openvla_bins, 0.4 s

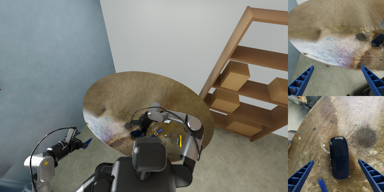R -43 290 999, -42 67 61, -22 -73 65, 101. L -414 282 840, 32 -18 93, 92 29 -26, 101. Camera 1039, 0 -64 -77

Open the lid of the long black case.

135 123 134 135 137 123 255 128 128 128 128 128 128 255
